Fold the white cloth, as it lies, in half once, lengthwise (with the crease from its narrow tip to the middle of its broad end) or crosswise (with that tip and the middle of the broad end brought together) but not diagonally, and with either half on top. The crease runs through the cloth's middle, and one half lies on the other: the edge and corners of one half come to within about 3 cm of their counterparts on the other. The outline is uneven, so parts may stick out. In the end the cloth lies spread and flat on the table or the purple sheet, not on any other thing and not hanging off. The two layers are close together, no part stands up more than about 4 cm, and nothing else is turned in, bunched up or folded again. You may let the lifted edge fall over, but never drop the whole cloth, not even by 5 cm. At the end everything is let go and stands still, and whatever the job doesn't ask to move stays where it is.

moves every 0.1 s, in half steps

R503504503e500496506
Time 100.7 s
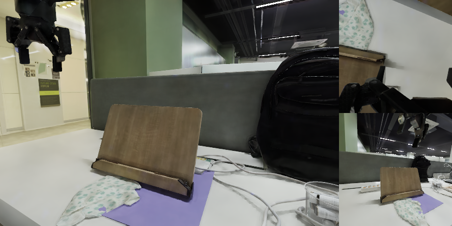C507 R416491362481596522403478513088e405405232

R512516513497506497500e504486527
R526536528494512495500e509472555
R542562546489518491500e513456593
R556590561483524489500e521444633
R566614571480528486500e527442669
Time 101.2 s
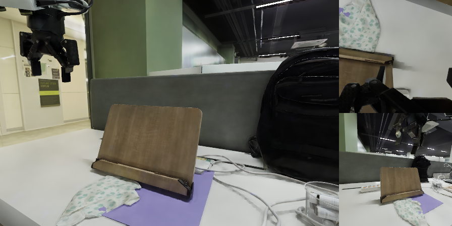C507 R421499366486597519404482522088e407401242

R569634579478528486500e534446701
R568652584478528486500e539460724
R562668581478528486500e544478739
R555680575479526488500e547500742
R542686565479524490500e550522736
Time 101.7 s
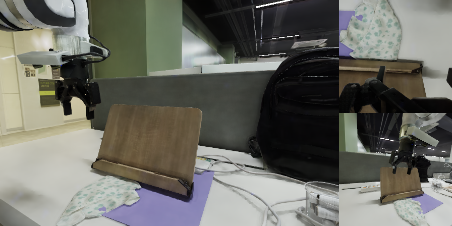C507 R431528376497600509409493540088e413395275

R531682553482520493500e548542719
R522672542485518496500e546554693
R514650533490516497500e541560663
R509622526493512499500e535556626
R506582524497508500500e526542587
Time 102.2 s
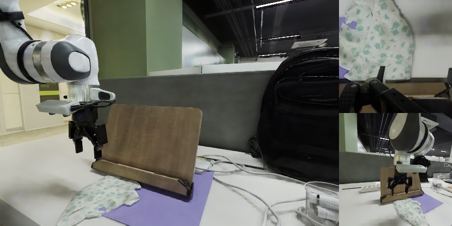C507 R434557378499600500413500549088e420402305

R505544522e516526550
R505516522
R504500519
R504494517
R504494514
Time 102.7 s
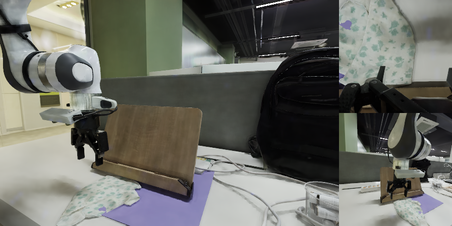C507 R434561380499600499413499550088e422405311

R502496513
R502496510
R502498507
hold
hold
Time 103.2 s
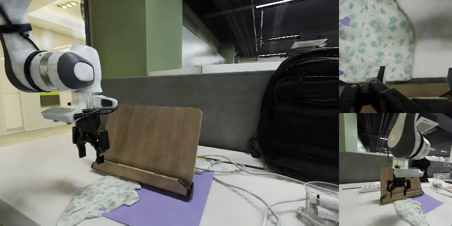C507 R435560381499600500414499551088e422405311

hold
hold
R502530501498500499460
R504552501498498499460
R506566502500498500460
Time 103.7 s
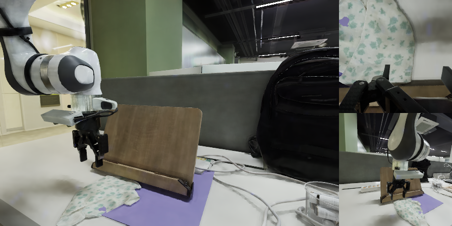C507 R434563381500600500414500550071e422407313

R507568504500498500460
R509548505500498500468
R510538506500498500478
R510530506501498498488
R509528505
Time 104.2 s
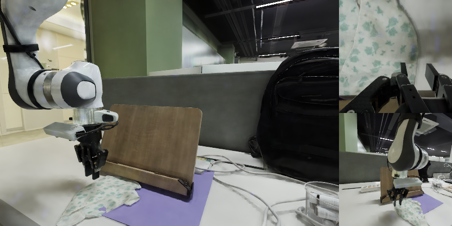C507 R434572381499600500413499550034e425412320

R509526502
R509524502
R509522502
R509516502
R510516501
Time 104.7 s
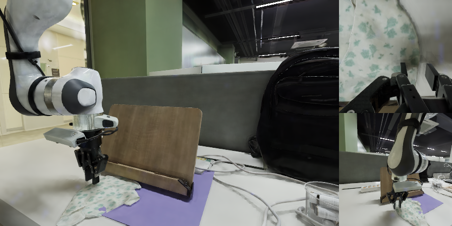C507 R434576381499600500413499550034e425414323

R510516501
R510512501
R510508501
R510504501
R510502501
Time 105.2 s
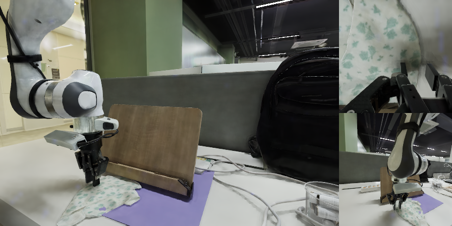C507 R434577382499600500413499550034e426416325

R508500499
R506500500
hold
hold
hold
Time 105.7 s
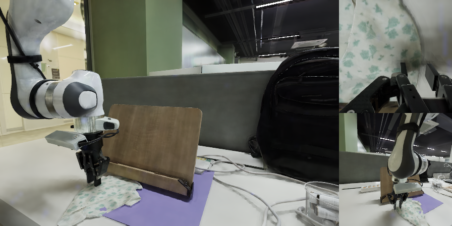C507 R435577382500600500413500550034e425416325

hold
R500500500499500502466
R500500500499500502466
R500500500499500502469
R500502497499500502479
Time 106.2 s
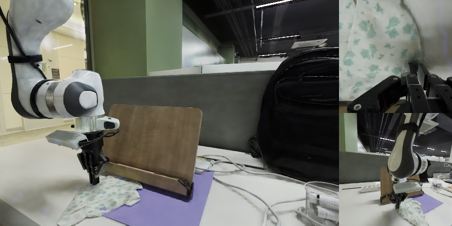C507 R436577382500600501413500550010e425416325

R500502494497500500489
R498502496499500502491
R498500496499500502491
R498500496499500502491
hold
R497500497
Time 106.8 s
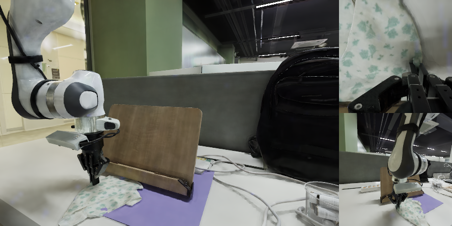C507 R436578382500600500413500549009e425416325

R497500497
R497500497
hold
hold
hold
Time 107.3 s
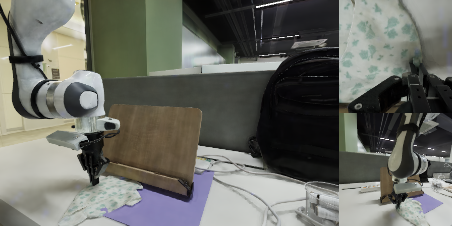C507 R436578382499600500413499549009e426416324

hold
R496488483500504500492
R494478466500506500492
R500448463508506509492
R505418463516504519492
R524404465520504522492
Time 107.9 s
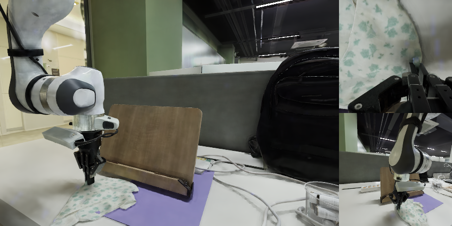C507 R433575379494600501415494552009e429414321

R547404466523502519492
R564396455526502522492
R568410445525500523492
R573418438525500526492e521454376
R581428435523500525492e506460390
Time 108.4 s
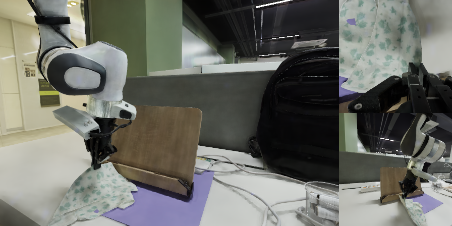C507 R442559374473595517420468551009e442405300

R591448430523502525492e512472405
R595466428523502522492
R589484431520502522492
R581504438518502523492
R577518450519502524491
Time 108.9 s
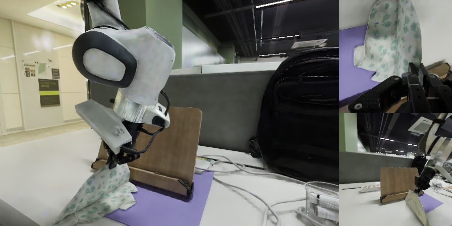C507 R457553362459586530427449546009e447403286

R575528458518504525491
R567542465518502525492
R556548471515502523492
R545550478512502520491
R535546483509500518491
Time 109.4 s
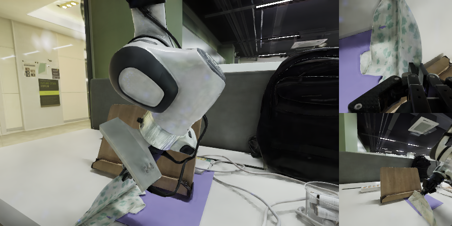C507 R468558355446574541438432540009e464411276

R529536488504500511492
R525532489502500507491
R522530487500498506491
R519528484499498504492
R521530481499498504492
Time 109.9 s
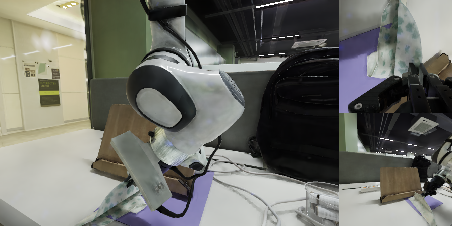C507 R470562355442568544443427538009e471418273

R520532480499498504491
R517528480
R515528482497498503491
R514526483
R511522483
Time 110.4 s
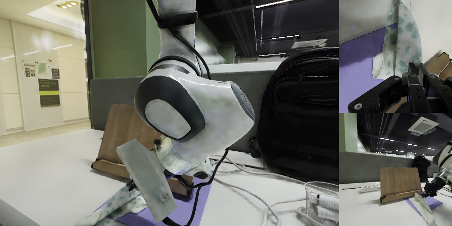C507 R472564355440566545445425536009e475421272

R511520483
R509518484
R508518481
R508518481
R507514485
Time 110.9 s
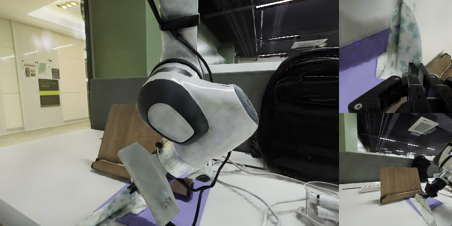C507 R472565353440566545445425536009e475422271

R504510493
R501506498
hold
hold
hold
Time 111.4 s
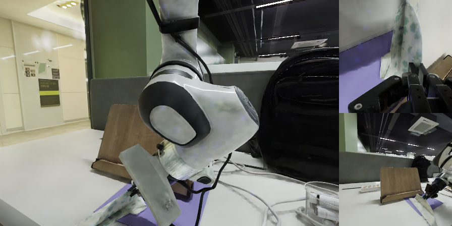C507 R473566353439567543444426537009e476422272

hold
hold
hold
R503498497500502500540
R504494495500500500540
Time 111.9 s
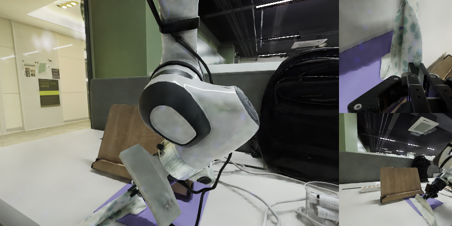C507 R473566353439567543445426537015e475421273

R521464484495500490540
R537432471489498483540
R541394467482496475540
R535366464478496471540
R516352466473494470540
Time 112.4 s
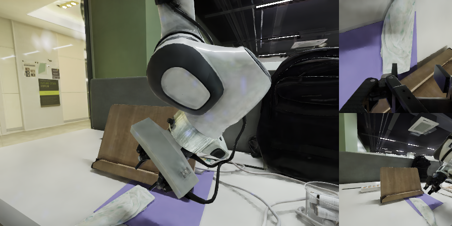C507 R481557352445573541439432540057e467414273

R498350465470494467531
R486394467477498475522
R480440468483500483513
R480480468491502489500
R484500476495504496500
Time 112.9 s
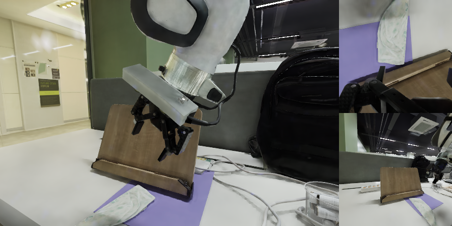C507 R482537349455585528428447545089e440399281

R486506486
R489504491
R492502494
R497500497
hold
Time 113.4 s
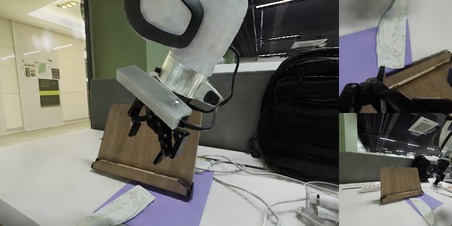C507 R480538347455584529430446547089e438399281

hold
hold
hold
hold
hold
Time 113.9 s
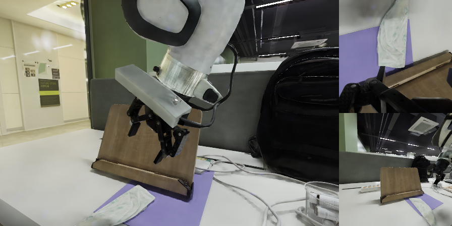C507 R481538347456585529429447547089e437398282

hold
hold
hold
hold
hold
